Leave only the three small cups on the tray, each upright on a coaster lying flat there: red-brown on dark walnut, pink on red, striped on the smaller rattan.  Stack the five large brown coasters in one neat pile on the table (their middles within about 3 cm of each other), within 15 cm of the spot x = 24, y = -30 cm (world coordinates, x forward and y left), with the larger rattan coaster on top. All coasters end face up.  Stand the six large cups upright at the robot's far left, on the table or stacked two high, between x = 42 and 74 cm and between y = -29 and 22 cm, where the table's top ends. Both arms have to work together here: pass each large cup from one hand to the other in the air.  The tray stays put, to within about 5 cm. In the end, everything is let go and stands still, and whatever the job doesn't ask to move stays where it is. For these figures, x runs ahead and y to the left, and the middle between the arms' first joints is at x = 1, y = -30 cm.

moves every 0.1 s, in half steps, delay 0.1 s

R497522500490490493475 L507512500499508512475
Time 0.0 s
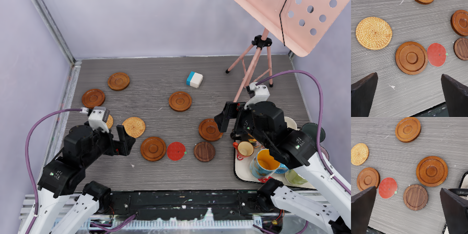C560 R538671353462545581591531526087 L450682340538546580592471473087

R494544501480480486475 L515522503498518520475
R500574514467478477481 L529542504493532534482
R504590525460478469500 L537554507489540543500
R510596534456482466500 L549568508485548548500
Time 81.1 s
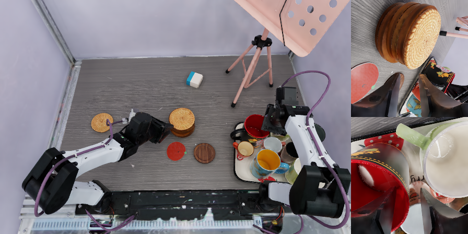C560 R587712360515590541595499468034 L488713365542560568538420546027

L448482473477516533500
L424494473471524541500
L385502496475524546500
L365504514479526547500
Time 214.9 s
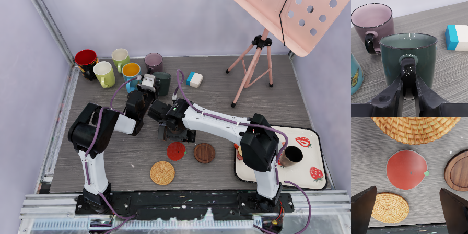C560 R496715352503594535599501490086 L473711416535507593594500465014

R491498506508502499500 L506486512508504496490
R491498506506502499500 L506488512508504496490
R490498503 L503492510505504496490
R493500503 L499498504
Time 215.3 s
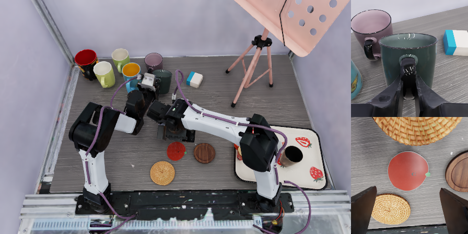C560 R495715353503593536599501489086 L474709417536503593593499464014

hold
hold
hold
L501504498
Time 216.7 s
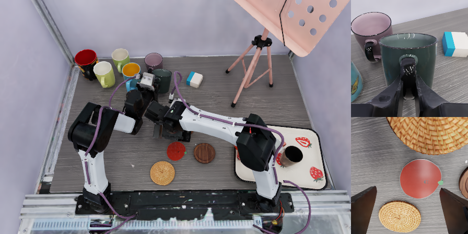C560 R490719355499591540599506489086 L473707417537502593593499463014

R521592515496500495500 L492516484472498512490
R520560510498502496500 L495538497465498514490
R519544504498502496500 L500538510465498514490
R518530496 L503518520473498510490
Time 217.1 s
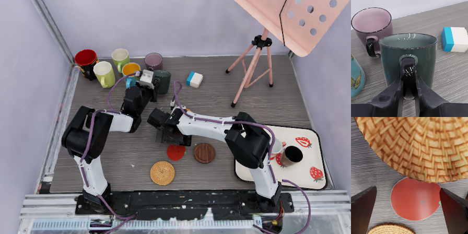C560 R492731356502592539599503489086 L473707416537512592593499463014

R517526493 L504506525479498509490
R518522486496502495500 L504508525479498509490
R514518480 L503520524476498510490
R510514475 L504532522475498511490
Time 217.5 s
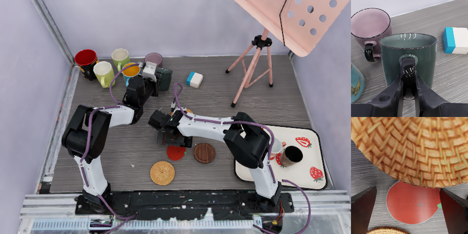C560 R493733356502592539599502488086 L474705421537519591593499463014

R511514471 L502538521472498512490
R512516469 L503530524476498510490
R513516468 L505516528483498507490
R515516472 L503508527492498504490
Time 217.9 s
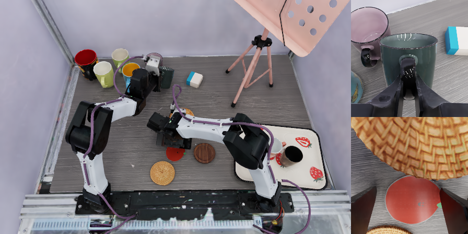C560 R493733354503592540599502488086 L476706426536527589593498463014

R514516473494500498500 L503508524497498500490
R513512478493498500500 L497514510
R513512478493500500500 L494518501
R513512478493500500500 L490506493
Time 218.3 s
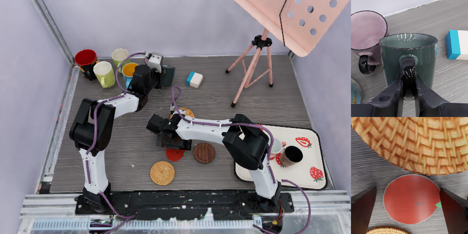C560 R493734354504591541599501488086 L478707429536528589593498463014

R513512478493500500500 L488498486
R512512479493500500500 L486498482
R511514481492500497500 L483500476
R509514484492500497500 L481500472
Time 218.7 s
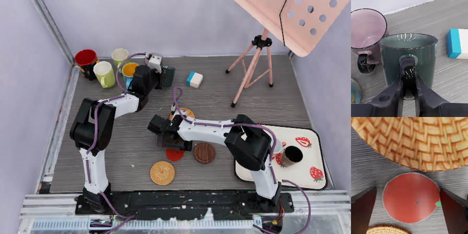C560 R493733353502591541599503488086 L477708428536529589593498463014

R508514486492500497500 L480494469
R509512487493500495500 L481480472
R509512487493500495500 L480478469
R509512487493500495500 L480480469
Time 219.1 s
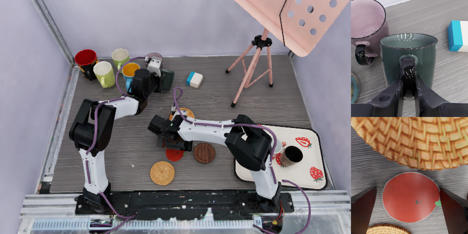C560 R493733353502591541599503488086 L476711426536530588593498463014

R509512487493500495500 L480480469
R509512487493500495500 L482482470
R509514487493500495500 L482484470
R509512487493500495500 L482486470
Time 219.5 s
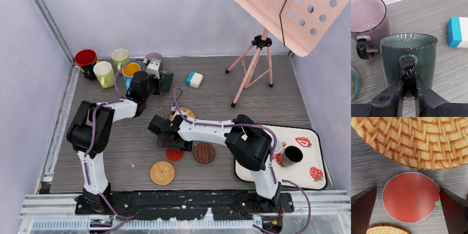C560 R493733353502591541599503488086 L476711423536530589593498463014

R509512487493500495500 L480488469
R509512487493500495500 L480490469
R509512487493500495500 L482492467
R509512487493500495500 L480492469
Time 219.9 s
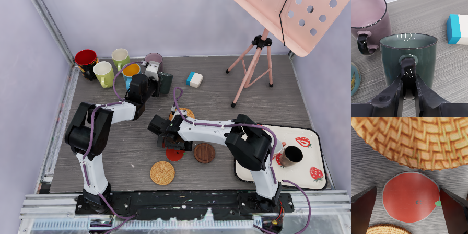C560 R493733353502591541599503488086 L475711421536529589593498463014

R509512487493500495500 L480494466
R509512487493500495500 L480498466
R509512487493500495500 L480500466
R509512487493500495500 L482504467
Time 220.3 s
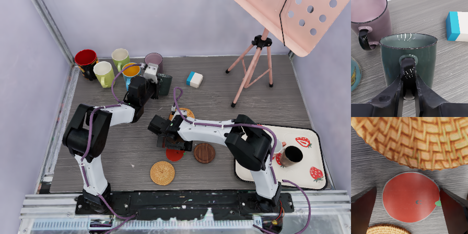C560 R493733353502591541599503488086 L474711419536528589593498463014

R509514487493500495500 L479506468
R509512487493500495500 L480510466
R509512487493500495500 L478512465
R509512487493500495500 L478514465
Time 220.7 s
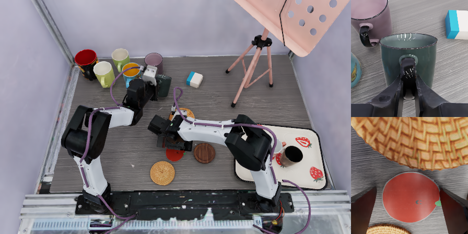C560 R493733353502591541599503488086 L473711417536526589593498463014

R509512487493500495500 L478518465
R509512487493500495500 L478520462495498504490
R509512487493500495500 L478524462495498504490
R509512487493500495500 L478528462494498505490
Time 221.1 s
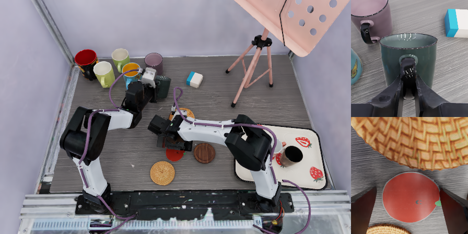C560 R493733353502591541599503488086 L472711415536524590593498463014

R509512487493500495500 L478532462492498504490
R509512487493500495500 L478536462491498506490
R509512487493500495500 L477542459488498506490
R509512487493500495500 L477546459488498506490
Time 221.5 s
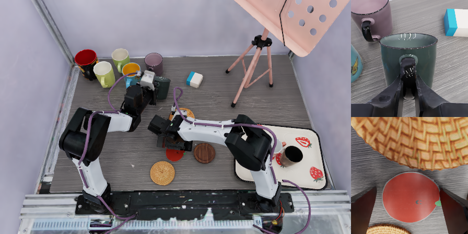C560 R493733353502591541599503488086 L472711413537521591593498463014

R509512487493500495500 L476550458487498508490
R509514487493500495500 L476554458485498507490
R509512487493500495500 L477558457484498508490
R509512487493500495500 L477562457481498509490
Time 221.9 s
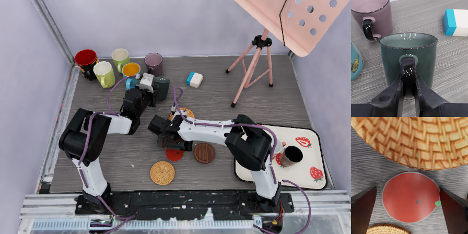C560 R493733353502591541599503488086 L471712411537519591593498463014

R509512487493500495500 L476568458481498509490
R509512487493500495500 L477572457479498509490
R509514487493500495500 L475578455479498509490
R509512487493500495500 L477582457477498511490
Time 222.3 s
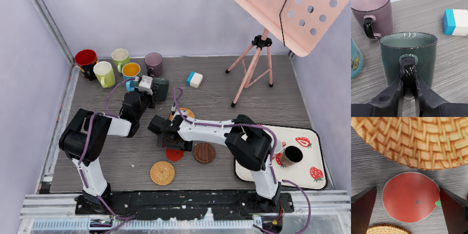C560 R493733353502591541599503488086 L470712410537516592593498463014

R509512487493500495500 L475586455477498511490
R509512487493500495500 L475596455472498512490
R509512487493500495500 L475608453468498514490
R509512487493500495500 L475606455468498514490
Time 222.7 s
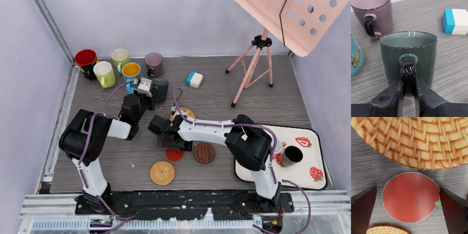C560 R493733353502591541599503488086 L470713408537514592593498463014

R509512487493500495500 L475606455467498516490
R509512487493500495500 L476606458467498516490
R509512487493500495500 L476606458465498514490
R509512487493500495500 L476604458465498514490
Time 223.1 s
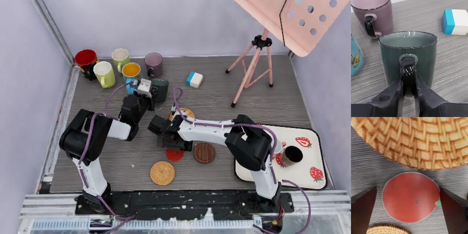C560 R493733353502591541599503488086 L470713408537513592593498463014

R509512487493500495500 L476606458465498514490
R509512487493500495500 L479602460465498514490
R509512487493500495500 L481598464465498514490
R509512487493500495500 L484592471465500514490
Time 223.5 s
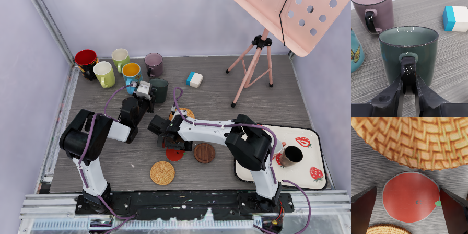C560 R493733353502591541599503488086 L469715406537515592593498463014

R509512487493500495500 L487572476471500513490
R509512487493500495500 L493540485481500509490
R509512487493500495500 L501506496495500504490
R509514487493500495500 L503496500
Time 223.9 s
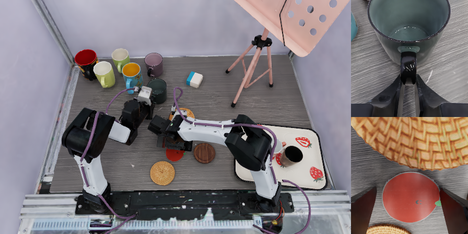C560 R493733353502591541599503488086 L467726403535528589593498464014

R509512487493500495500 L503496500
R509512487493500495500 L502496501
R509512487493500495500 L500496500
R509512487493500495500 L502494501
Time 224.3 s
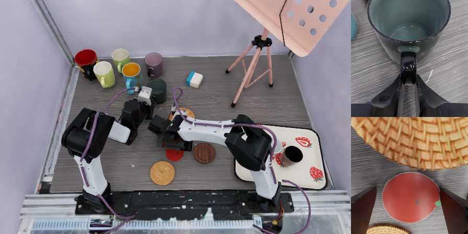C560 R493733353502591541599503488086 L466726402535529589593499464014

R509512487493500495500 L500494503
R509512487493500495500 L500494503
R509512487493500495500 L499494504
R509512487493500495500 L499494504
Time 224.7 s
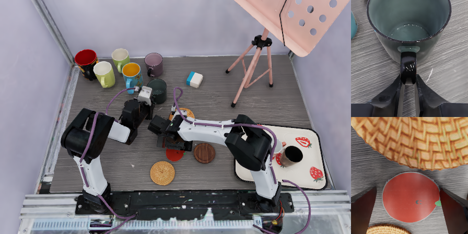C560 R493733353502591541599503488086 L466726402535530589593499464014

R509514487493500495494 L499494504
R509512487493500495494 L499494504
R509512487493500495489 L499494504
R504512488492500497489 L500494503
R504512488494498498489 L500494503
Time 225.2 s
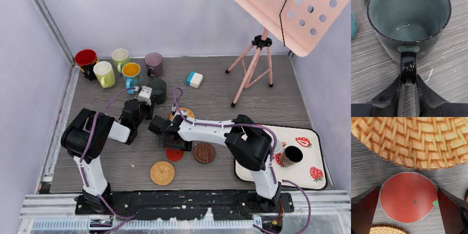C560 R494734353503591541599502488078 L466726402535530589593499464014

R503512490494498498489 L500494503
R501512491494498498489 L499494504
R502512494495498497492 L500494503
R502512494497498498495 L500494503
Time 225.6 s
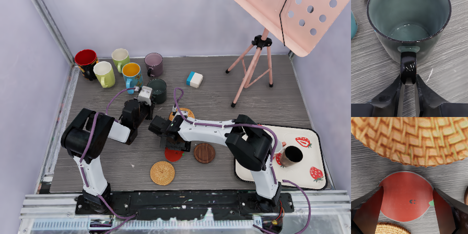C560 R494734352503592540599502487066 L466726402535530589593499464014

R501510496 L500494503
R502510497 L500494503
R502510497 L500494503
R502510497 L500494503
R502510497 L500494503
R502510497 L502494501
R502510497 L502494501
R502510497 L502494501
R502510497 L502494501
R502504497 L502494501
R502498497 L502494501
R502490497 L502494501
R502482497 L502494501
R502462497 L502496501
R502440497 L500496503
R501430498 L500496503
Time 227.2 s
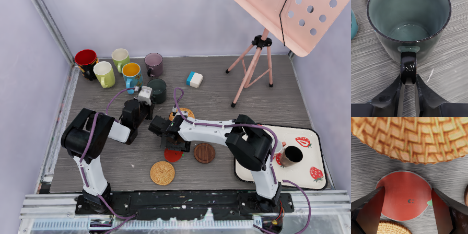C560 R494733351504593537599501487063 L466726402534530589593499464014

R494418508 L502496501
R485422521510498507500 L502496501
R481432526511500508500 L502496501
R481440526512500511500 L502496501
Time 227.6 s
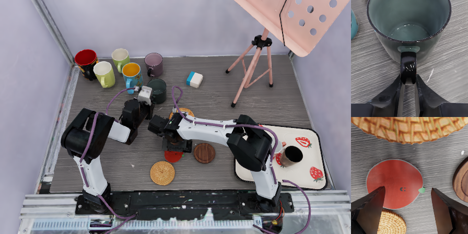C560 R497731348508594532599495488063 L466726402534530589593499464014

R477442528513500512500 L502496501
R476444530515500513500 L502496501
R475444531515500513500 L502496501
R479448529515500513500 L502496501
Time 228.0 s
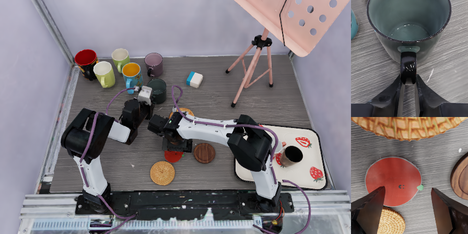C560 R496729348508594532599496488063 L466726402534530589593499464014

R487460525513500509500 L502496501
R497480518509500501500 L499496502
R502498511507500497500 L502496501
R503508507 L502496501
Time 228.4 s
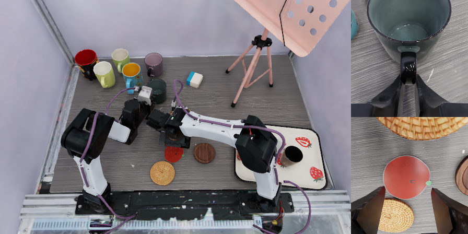C560 R493722350502593537599503488063 L466726402534530589593499464014

R505512503 L502496501
R504512501 L499496502
R506512499 L502496501
R504512498 L502496501
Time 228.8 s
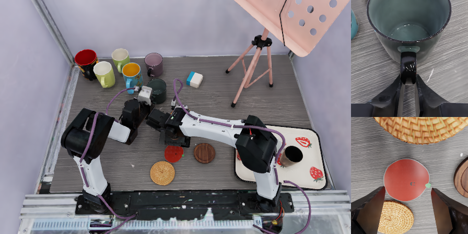C560 R494722351503592539599502488063 L466726402534530589593499464014

R504512498 L503496500
R503512495 L502496501
R503512495 L502496501
R503512495 L502496501
R504510498
R504506498
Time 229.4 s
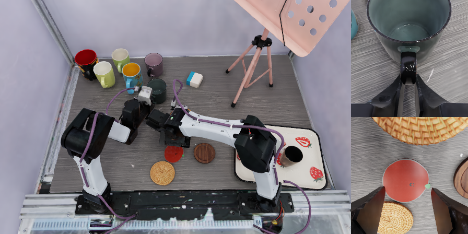C560 R494723351503592539599501488063 L466726402534530589593499464014

R504504498
R502504497
R502502497
hold
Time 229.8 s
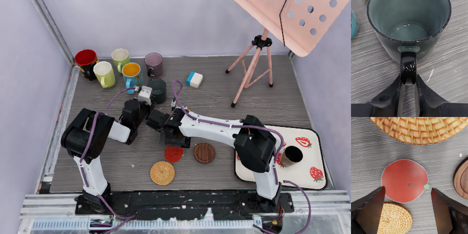C560 R494723351504592538599501488063 L466726402534530589593499464014

hold
hold
R499480504499500502524 L499496502500500500525
R500460507499498502524 L499496502500500500525
R497444510499498502518 L500496500500500500523
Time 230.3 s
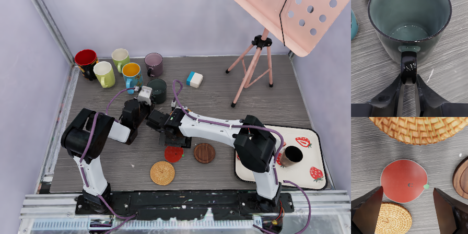C560 R495723351504592538599500488077 L466726403534530589593499464026

R492430514 L501502498
R490440515 L492508477
R496458509 L483510458493500503500
R499474504 L467524430482498504500
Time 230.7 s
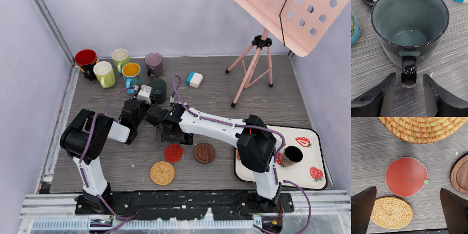C560 R494717352504592538599500489086 L466724403535528590593499464038

R497478505 L456546407470494508500
R493478507 L440558395456490510500
R490478507501502506500 L425568388444484514500
R490480507501502506500 L414560390442480513500
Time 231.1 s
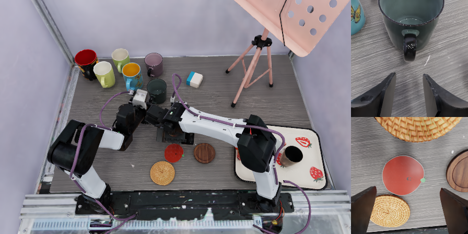C560 R494716352505592538599499489086 L461721392532534588594497467038

R495488504 L411552390442478513500
R497496500 L417552389442480513500
L419556386440480511500
L422556385440480511500
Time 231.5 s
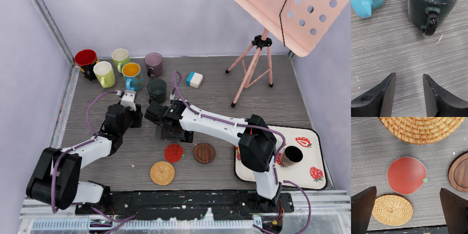C560 R494714353504592538599500489086 L452716383524543587597494476038

L423550388441480510500
L424540389443482508500
L426526393445482508500
L431512394447484506500
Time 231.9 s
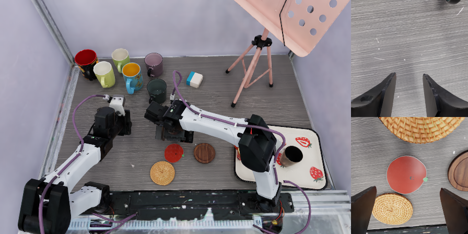C560 R494714352504593538599500489086 L440715371514557581599493487038

L434508389445484505500
L433508384442486503500
L433506376440488501500
L430500374440488501500
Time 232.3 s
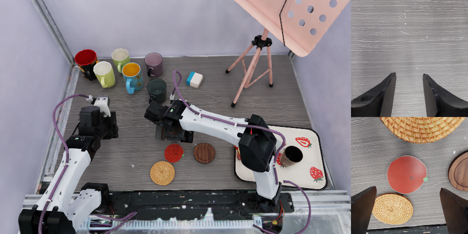C560 R494714352504593538599501489086 L429708361504567574600493502038

L434494372441490500500
L433486381444490499500
L434482389450490498500
L443484408455492497500
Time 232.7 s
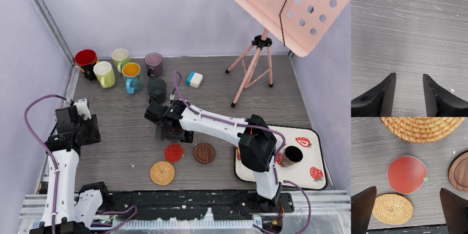C560 R494714352504593538599501489086 L415700349492577563598496517038

L450488425461492497500
L464496450469494495500
L470496469477494494500
L488508479481500492500
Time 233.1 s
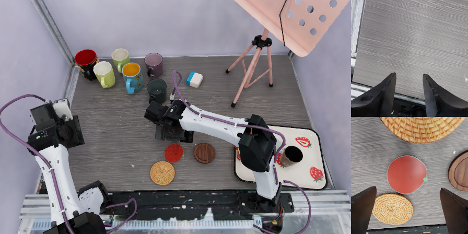C560 R494714352504593538599501489086 L403693342483582555596500529038

L502514484484504491500
L513522485485508490500
L515524486484508488500
L515524486484508488500
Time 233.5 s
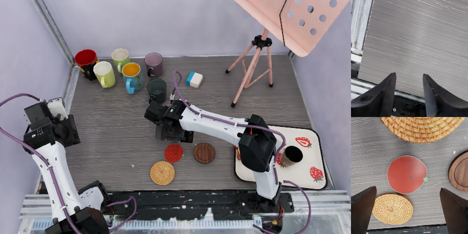C560 R494714352504593538599501489086 L401692341481582554595501532038

L513524485484508488500
L512520487487506491500
L510512490492504494500
L506504495
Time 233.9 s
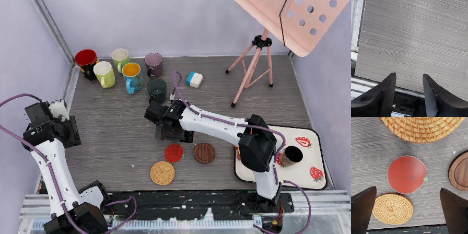C560 R494714352504593538599501489086 L402694340485585550596499529038

L504502498
hold
hold
hold
